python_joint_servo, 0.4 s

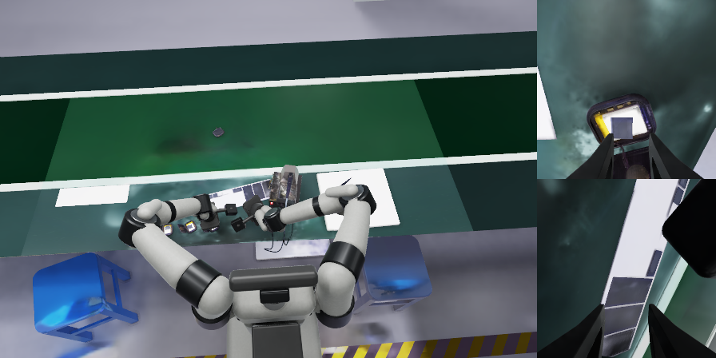R joints -73 21 -103 -107 6 42 0, 396 70 86, 54 39 -75, 60 44 67, 29. L joints -84 43 -111 -95 42 34 -27, 351 220 37, -1 -1 -100, -98 -20 1, 23. Camera -155 15 1268, 49 -2 -87, -6 -100 -1
right.servo_j([-1.281, 0.372, -1.806, -1.871, 0.108, 0.738, 0.001])
right.gripper.move(0.029)
left.servo_j([-1.470, 0.753, -1.941, -1.660, 0.738, 0.587, -0.471])
left.gripper.move(0.023)

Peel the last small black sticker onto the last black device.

right.gripper.move(0.030)
left.servo_j([-1.718, 0.839, -1.947, -1.774, 0.764, 0.628, -0.627])
left.gripper.move(0.050)
